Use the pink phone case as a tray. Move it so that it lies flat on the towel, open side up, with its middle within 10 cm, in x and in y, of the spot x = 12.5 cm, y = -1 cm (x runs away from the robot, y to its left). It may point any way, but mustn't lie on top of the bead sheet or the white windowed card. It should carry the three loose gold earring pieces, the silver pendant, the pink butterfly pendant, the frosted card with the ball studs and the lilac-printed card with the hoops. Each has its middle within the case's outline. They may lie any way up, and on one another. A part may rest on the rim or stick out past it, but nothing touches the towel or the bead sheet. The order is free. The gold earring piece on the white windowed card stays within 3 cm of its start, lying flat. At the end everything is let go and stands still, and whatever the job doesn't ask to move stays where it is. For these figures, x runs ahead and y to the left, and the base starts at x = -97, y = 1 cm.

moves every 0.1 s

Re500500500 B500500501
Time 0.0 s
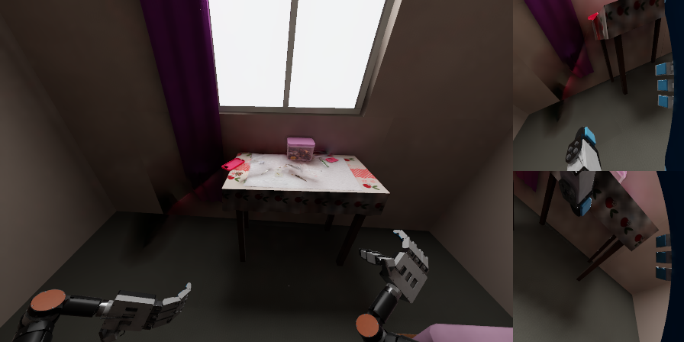C533 R627667358486570570401496485141e624639256 L399696328475543587596503526145e383645243 E500532

R500501502498501501500e500500502
R499502504497501501500e499499504
R498502506496501502500e499499505
R497503507494502503500e498498507
R495503508493502503500e498498508
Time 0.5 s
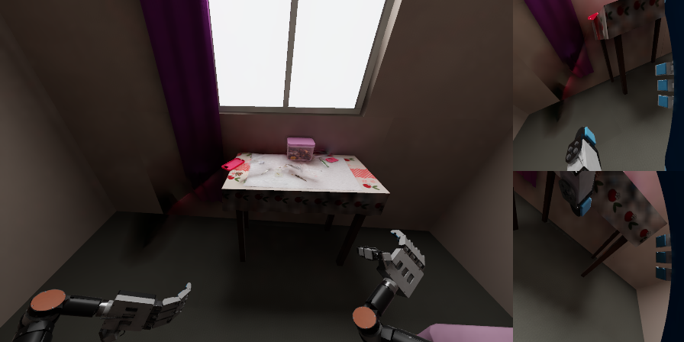C533 R626669361486576563401491489141e624638259 L399696328475543587596503526145e383645243 E500532

R492503509491501503500e498497509
R490503510490501504500e498496511
R487503510489500505500e497496512
R482503510488498505500e497495512
R479502510487497505500e497494514
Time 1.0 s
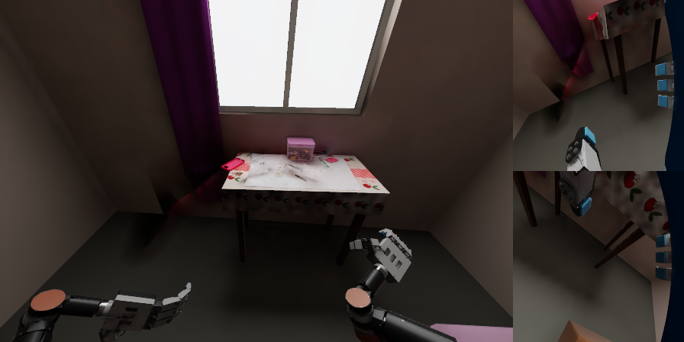C533 R618671366479587544402481491141e622635265 L399696328475543587596503526145e383645243 E500532

R474500510486495505500e497494515
R469498508486493505500e496493515
R465496506486491505500e496492515
R462493505485488504500e496492516
R459489503486486503500e496491516
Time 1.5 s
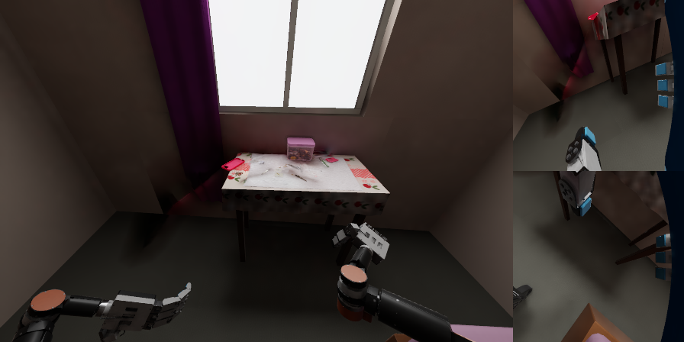C533 R599670369468594510407470481141e620631273 L399696328475543587596503526145e383645243 E500532

R456486500487484503500e496490517
R454483497487481501500e496489516
R454480495489479500500e495489516
R454476493491478499500e496488516
R456474490492477498500e495488516
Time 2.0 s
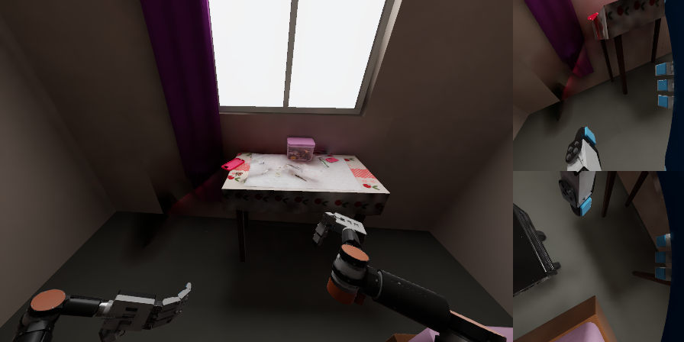C533 R574660365472593475420463453141e618625282 L399696327475543587596503526145e383645243 E500532

R458472488493475497500e496488515
R460470486495474496500e496487514
R462468484498473495500e497487514
R466468483500473495500e497487513
R469469482501474494500e496488512
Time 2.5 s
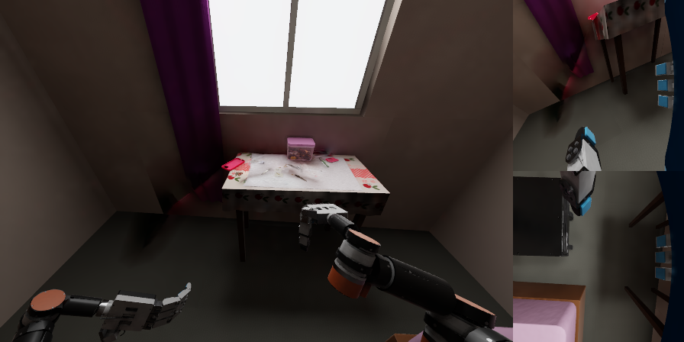C533 R553644356501592461450467420141e616618289 L399696327475543587596503526145e383645243 E500532

R472469482503474493500e495487512
R474470482504475493500e497487511
R477472482505476493500e497487510
R479473483507477494500e497489509
R482475484507479494500e497489508
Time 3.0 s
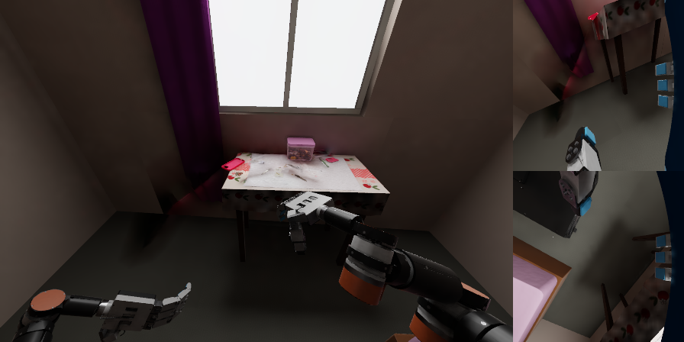C533 R540629345530593478490480403141e614612295 L399696327475543587596503526145e383645243 E500532

R484477484507480494500e497489508
R486479486507482495500e498490507
R488481488507484495500e497491506
R490484489507486496500e497493505
R492487490506489497500e498494504
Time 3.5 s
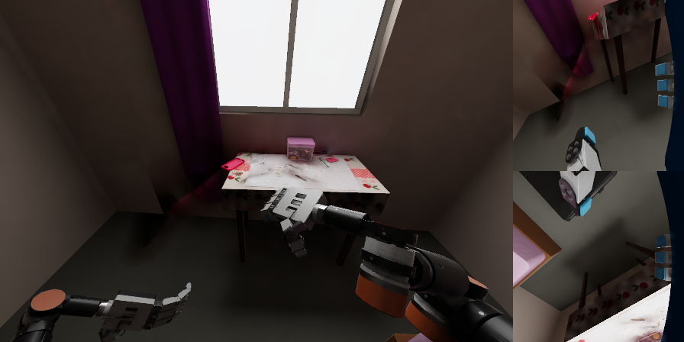C533 R533618338543590503520493402141e613607298 L399696327475543587596503526145e383645243 E500532

R494490492504492497500e498494504
R495493495503494498500e498496503
R497496498502496499500e499498501
Re500499500
hold
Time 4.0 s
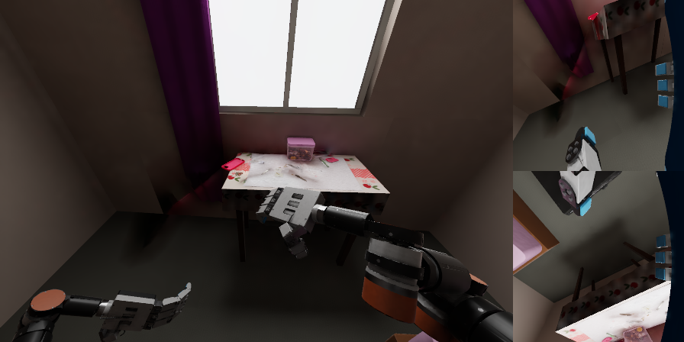C533 R531616336545589510528497404141e612605299 L399696328475543587596503526145e383645243 E500532

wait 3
L500500501e500500500
L501498505501499500500e500500501
L502495511503498500500e501500502
L503492516504497499500e501500504
L505489521505496499500e501499505
L506486525506496499500e501499507
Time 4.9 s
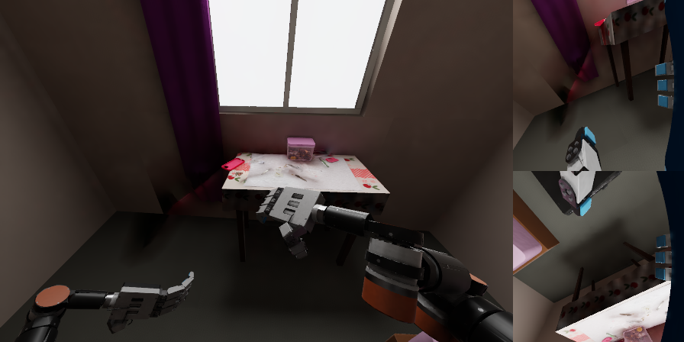C533 R531616336545589510528497404141e612605299 L401692336470536588595500532144e383644245 E500532

L506483529506495498500e502499508
L507479533507493498500e502499509
L508475535509493497500e502499508
L509472536509492496500e502498510
L509468537509491495500e503498511
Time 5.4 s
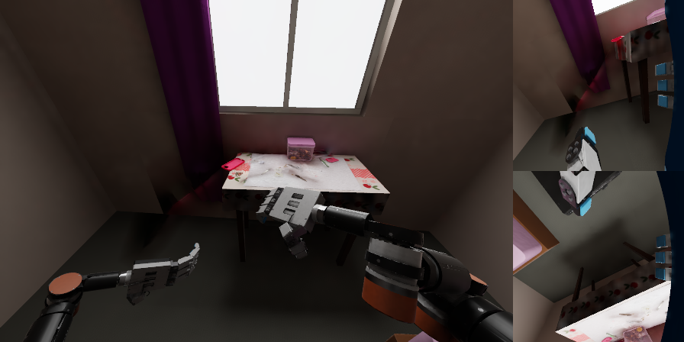C533 R531616336545589510528497404141e612605299 L404678355459525588589489545144e384643250 E500532

L510463538509491494500e503497512
L510460538509490493500e502497513
L510457537510490492500e502496513
L510455535509490490500e503496514
L510452533508489488500e503495515
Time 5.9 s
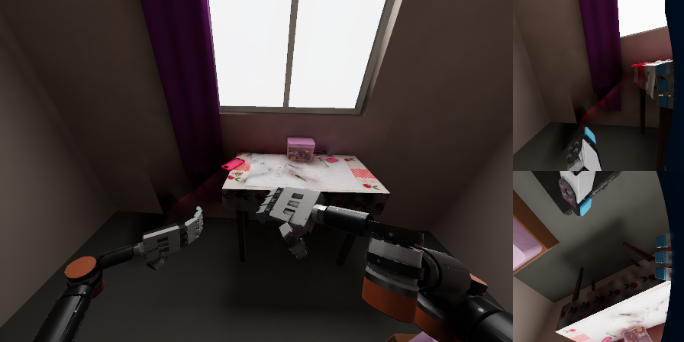C533 R531616336545589510528497404141e612605299 L409654376444519581573465558144e386641257 E500532

L509450531508489487500e502495514
L508450528508490486500e502494515
L508451525506490485500e503494515
L508452522505490484500e503493515
L507453518505490482500e502493514
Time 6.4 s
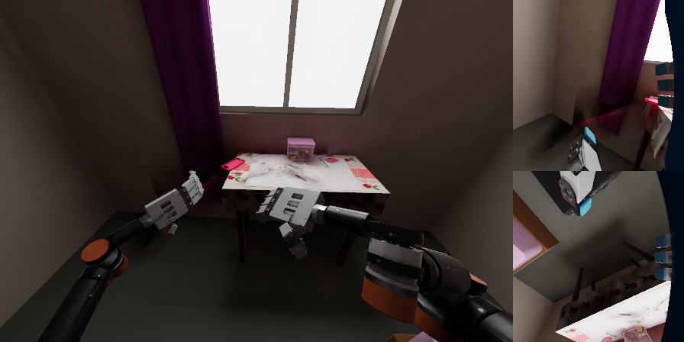C533 R531616336545589510528497404141e612605299 L412630389435526572549442565144e387638264 E500532

L507456515504491481500e502493514
L507459513502492481500e502492515
L507463510500493481500e502491516
L507467508500493481500e502491515
L508471506499493480500e502491514
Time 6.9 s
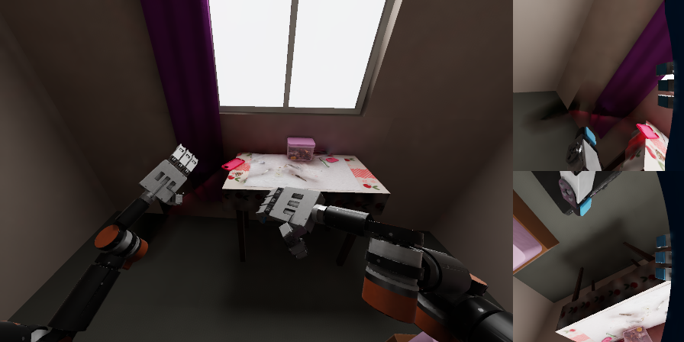C533 R531616336545589510528497404141e612605299 L416607396440552560507428569145e388633273 E500532

L510476504497495480500e501490514
L510480502496495481500e501490514
L509484501496495482500e501490514
L515490498494497481500e501490513
L511493497493496484500e501489513
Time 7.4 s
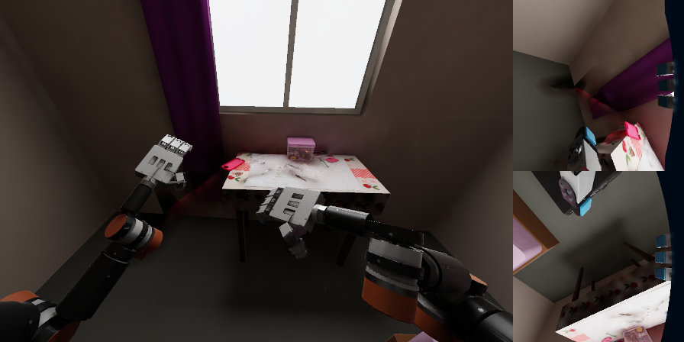C533 R531616336545589510528497404141e612605299 L421599396459578548474440575145e389628280 E500532

L515496496493497484500e501489513
L515499494492497485500e501489512
L514502492491497487500e500489512
L515504491491497487500e500489512
L514506490491497489500e500489511
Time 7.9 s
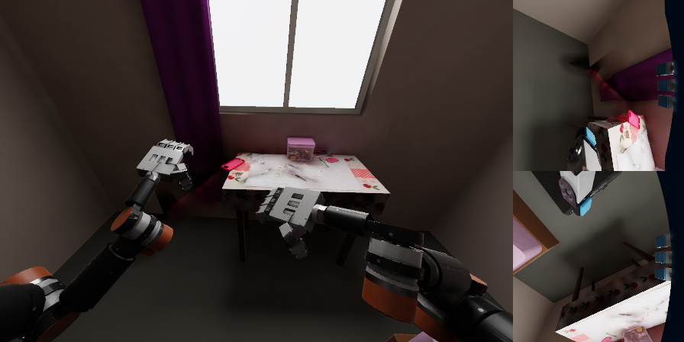C533 R531616336545589510528497404141e612605299 L429601392481593531454464581145e389622287 E500532

L513508489490497491500e500489510
L512509488490497491500e500489510
L511510487491497492500e499490508
L509511486491497494500e499491508
L508511486491497495500e499491508
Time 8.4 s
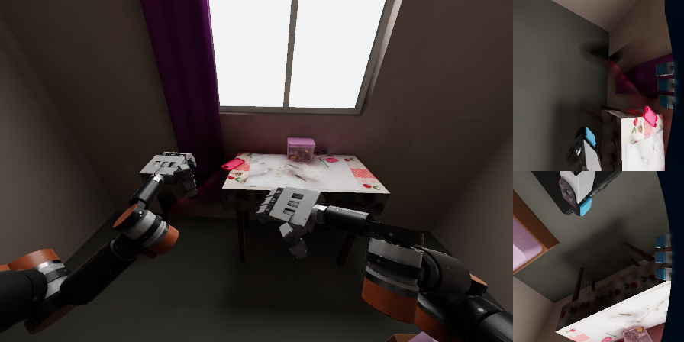C533 R531616336545589510528497404141e612605299 L435607385495599511445488583145e389616291 E500532

L507510486492497496500e499491507
L505510486493497497500e499492506
L503509487493497498500e499492506
L502508488494497499500e500492506
L502508489495497499500e499494504
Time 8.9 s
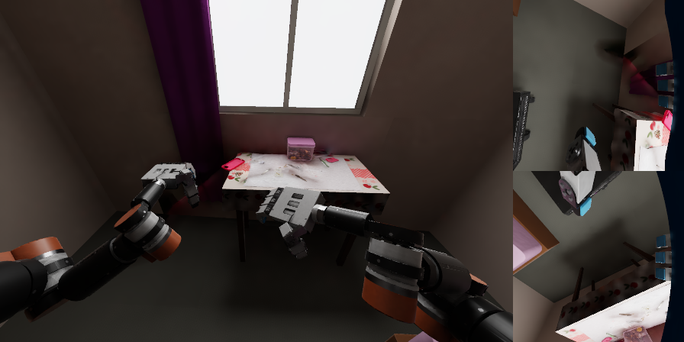C533 R531616336545589510528497404141e612605299 L437612377500600497440502580145e389612295 E500532

L501507490495498499500e500495504
L500505492496498499500e500496503
L500504494497498500500e500496503
L500503496e499497502
L500501498e499499501
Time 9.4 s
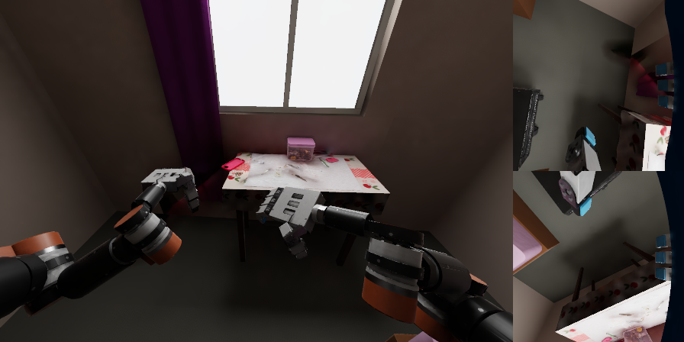C533 R531616336545589510528497404141e613605299 L437615374501600491437507578145e388610296 E500532

Le500500500
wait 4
B505498500
B509496500
B514494499
B517492499
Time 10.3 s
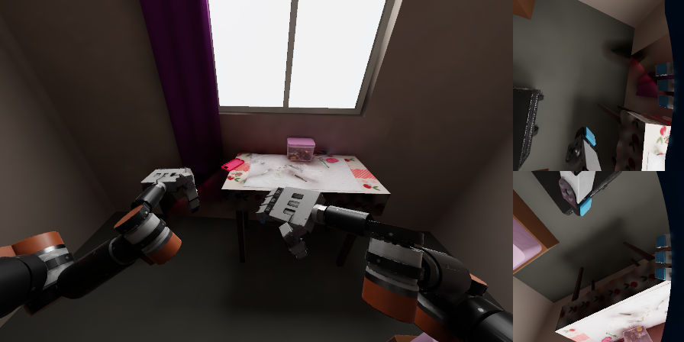C532 R528614338545589509526497404141e608604300 L434613377500600491439507579145e384608300 E500532

B518490499
B519490499
B519490499
B519490499
B519490499
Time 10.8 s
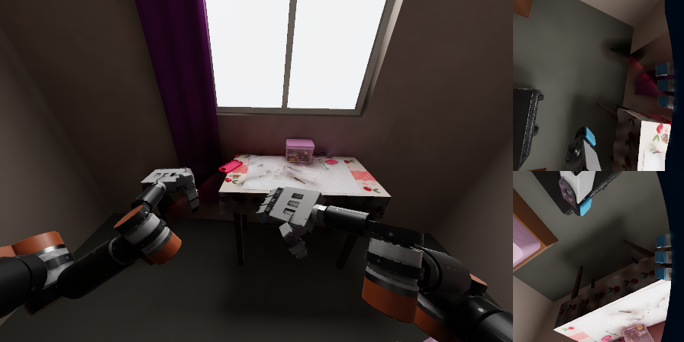C532 R527613338545589509527497404141e607603300 L433613377500600491438507578145e383608301 E500532

B519490499
B518490498
B518490498
B518490498
B519491498
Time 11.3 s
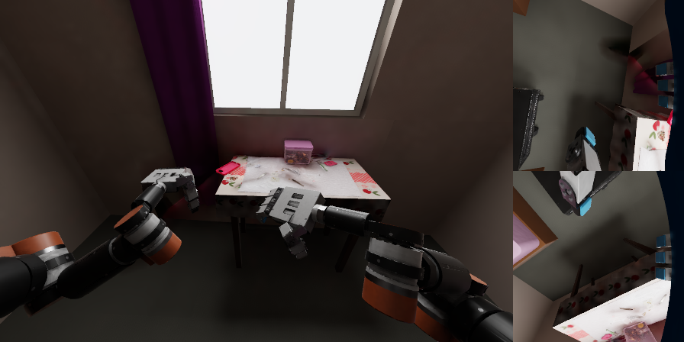C533 R532620336545589510528497404141e613609299 L438619374500600491438507578145e389614296 E500532

B519491498
B519491498
B519490498
B519490499
B519490499
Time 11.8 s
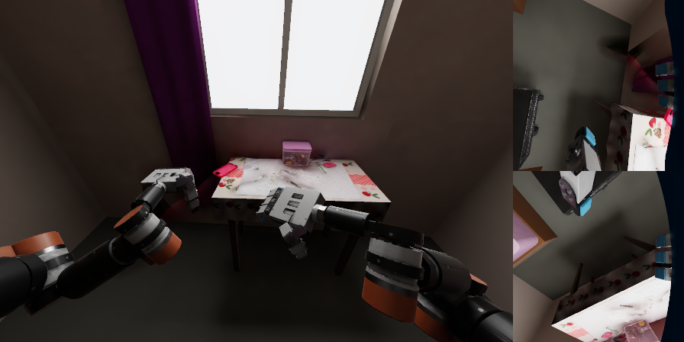C532 R528614338545589509527497404141e609604300 L434613376500600491438507578145e385609299 E500532

B519490498
B519490498
B519490498
B519490498
B518490499
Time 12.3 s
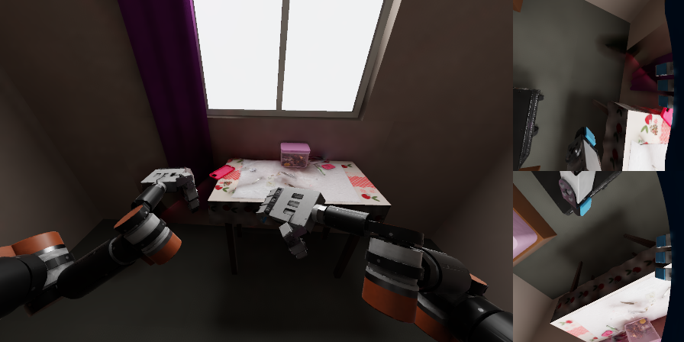C532 R530615340545589510528497404141e611604303 L435614377500600491437507578145e387609300 E500532

B518490499
B518490498
B519491498
B519491498
B519491498
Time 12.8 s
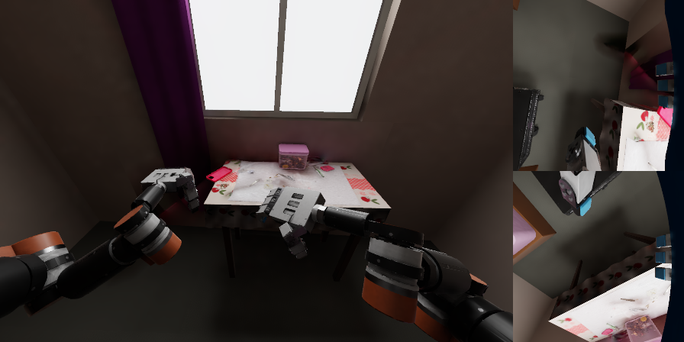C532 R528615338545589510527497404141e609604301 L434614376500600491438507578145e385609299 E500532

B519490498
B519490499
B519490498
B519490498
B519490498
